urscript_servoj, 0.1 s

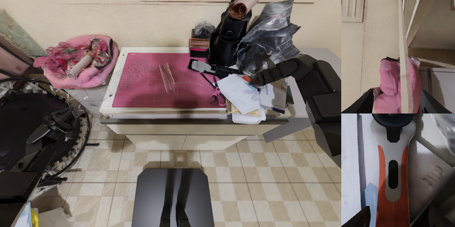R joints -42 39 17 -49 -40 39 64, 671 -436 42, 39 18 -90, 42 -91 0, 55. L joints 1 -41 -2 48 -38 30 61, 506 487 0, 86 -50 2, 0 -4 -100, 45. Torso joints 20. Base. Camera 218 24 483, 50 -1 -87, 0 -100 1
servoj([-0.7350, 0.6812, 0.3039, -0.8487, -0.7033, 0.6742, 1.1246]) # right
rq_move(114) # right
servoj([0.0113, -0.7100, -0.0361, 0.8373, -0.6612, 0.5252, 1.0563]) # left
rq_move(141) # left
set_torso([0.020])
set_base([0.000, 0.000, 0.0000])

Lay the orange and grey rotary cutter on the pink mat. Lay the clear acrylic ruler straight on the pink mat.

servoj([-0.7380, 0.6773, 0.3073, -0.8388, -0.6986, 0.6757, 1.1186]) # right
rq_move(115) # right
servoj([0.0264, -0.7079, -0.0412, 0.8314, -0.6651, 0.5213, 1.0527]) # left
rq_move(143) # left
set_base([0.000, 0.000, 0.0002])
